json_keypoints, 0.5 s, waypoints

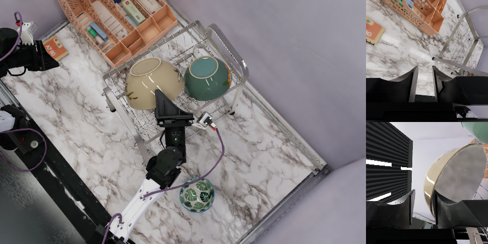R 413 -85 482, 60 74 30, 11 30 -95, 37. L 250 324 241, 75 -5 -65, 42 -73 54, 35. Camera 222 -401 1592, 16 19 -97, 75 -66 0
{"right": {"points": [341.7, -174.1, 446.1, 410.4, -93.3, 509.2, 416.5, -76.3, 455.0]}, "left": {"points": [159.0, 330.1, 319.3, 261.0, 303.9, 255.6, 238.1, 344.3, 226.1]}}

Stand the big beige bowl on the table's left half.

{"right": {"points": [344.7, -167.4, 458.5, 414.0, -81.9, 507.2, 416.6, -75.6, 488.4]}, "left": {"points": [159.2, 330.1, 319.4, 261.2, 303.6, 255.8, 238.2, 344.4, 226.1]}}
